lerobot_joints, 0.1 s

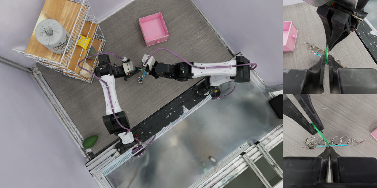R joints 52 80 60 -16 17 12, 279 -16 173, 70 43 -58, 53 -85 1, 3. L joints -20 113 100 -76 76 88, 300 28 212, -34 -91 -25, -94 35 1, 3. Camera 90 154 1181, 9 -6 -99, -58 -81 0
{"right_j1.pos": 52.1, "right_j2.pos": 80.4, "right_j3.pos": 59.7, "right_j4.pos": -15.9, "right_j5.pos": 16.9, "right_j6.pos": 11.5, "right_grip.pos": 3, "left_j1.pos": -20.1, "left_j2.pos": 112.7, "left_j3.pos": 99.5, "left_j4.pos": -75.5, "left_j5.pos": 75.7, "left_j6.pos": 87.8, "left_grip.pos": 4}

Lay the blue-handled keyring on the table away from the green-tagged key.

{"right_j1.pos": 52.1, "right_j2.pos": 80.4, "right_j3.pos": 59.7, "right_j4.pos": -15.9, "right_j5.pos": 16.9, "right_j6.pos": 11.5, "right_grip.pos": 0, "left_j1.pos": -20.1, "left_j2.pos": 112.7, "left_j3.pos": 99.5, "left_j4.pos": -75.5, "left_j5.pos": 75.7, "left_j6.pos": 87.8, "left_grip.pos": 0}
